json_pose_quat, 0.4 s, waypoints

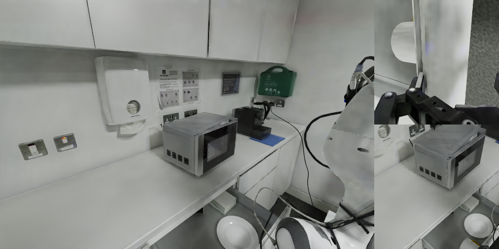R 237 352 -95, 51 1 -86, -86 0 -51, 88. Camera 136 648 534, 75 -59 -31, -62 -78 -1
{"arm": {"position": [0.237, 0.352, -0.095], "rotation": [0.189, -0.682, 0.682, -0.183], "gripper": 0.088}}

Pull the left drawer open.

{"arm": {"position": [0.182, 0.342, -0.083], "rotation": [0.164, -0.691, 0.685, -0.164]}}
